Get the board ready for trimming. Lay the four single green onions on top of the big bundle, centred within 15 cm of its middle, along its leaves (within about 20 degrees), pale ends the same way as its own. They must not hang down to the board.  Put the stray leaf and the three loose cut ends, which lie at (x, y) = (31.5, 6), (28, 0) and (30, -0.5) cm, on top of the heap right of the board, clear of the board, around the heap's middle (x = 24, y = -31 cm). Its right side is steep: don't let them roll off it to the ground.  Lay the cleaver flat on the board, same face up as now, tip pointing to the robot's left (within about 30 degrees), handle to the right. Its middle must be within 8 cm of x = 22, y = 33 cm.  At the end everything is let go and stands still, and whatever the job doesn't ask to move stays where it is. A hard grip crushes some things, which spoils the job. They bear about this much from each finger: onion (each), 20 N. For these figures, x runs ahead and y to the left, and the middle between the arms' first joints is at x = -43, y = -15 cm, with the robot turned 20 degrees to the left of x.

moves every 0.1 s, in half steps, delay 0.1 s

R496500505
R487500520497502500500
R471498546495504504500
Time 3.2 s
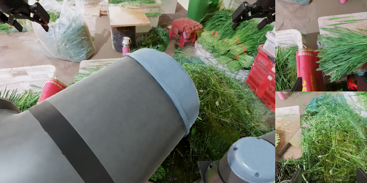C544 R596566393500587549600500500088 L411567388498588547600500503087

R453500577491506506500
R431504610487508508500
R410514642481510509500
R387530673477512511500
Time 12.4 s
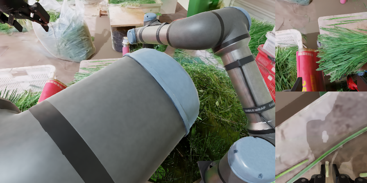C544 R518668488500600500591500459016 L411567388498588547600500503087

R498490503
R497494500
R497496500
R497496500
R497496500
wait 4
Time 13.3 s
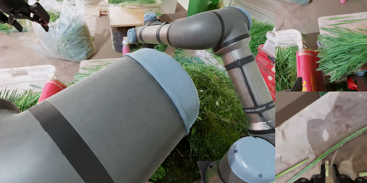C544 R518668488500600500591500459016 L411567388498588547600500503087

R497504500
R500506500
R500508500
R500508500
R500506500
R500506500
R501506498498500499486
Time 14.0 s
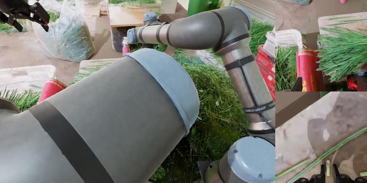C544 R517667488500600500591501459016 L411567388498588547600500503087

R501506498498500499486
R501504498498500499486
R502502501
R502484501500500500495
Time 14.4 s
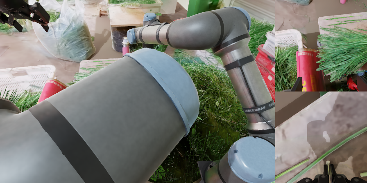C544 R517668488500600500591500459005 L411567388498588547600500503087

R500468500
R529434484
R559402467
R558412468
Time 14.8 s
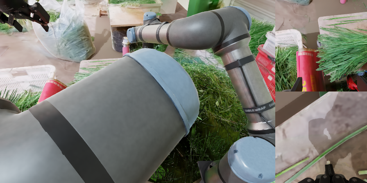C544 R518665487500600499591500459003 L411567388498588547600500503087

R551434475
R532458484
R518476493
R510486497
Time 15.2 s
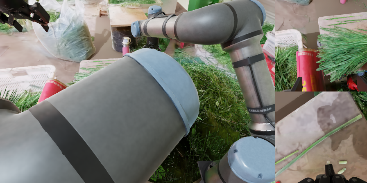C544 R524657484500600500591500459003 L411567388498588547600500503087

R506490499
R503494500
hold
hold
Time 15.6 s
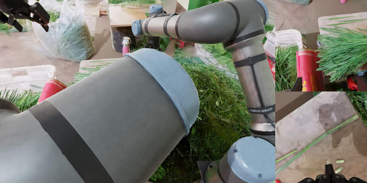C544 R525656484500600500591500459003 L411567388498588547600500503087

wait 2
R513502500500502500498
R552502491500510500498
R609500474500524500498
R675500452500540500498
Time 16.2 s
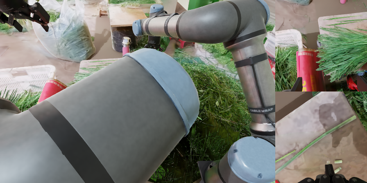C544 R527656483500600500591500458003 L411567388498588547600500503087

R732502423500554500498
R696502431500546500498
R723506404500554500498
R740508377500558500498
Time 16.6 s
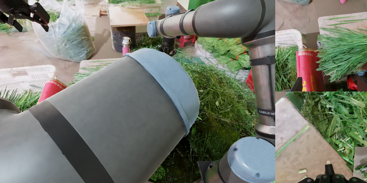C544 R550656477500600500582500442003 L411567388498588547600500503087

R693508394500548500498
R708512367500554500498
R706514349500556500498
R660512377498544499498
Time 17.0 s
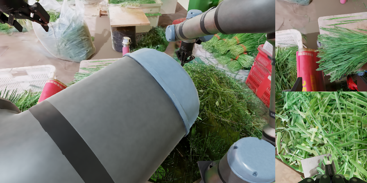C544 R576657463500600500567500426003 L411567388498588547600500503087

R656514367498544499498
R633514374498540499498
R607514393500534500498
R576510422500524500498
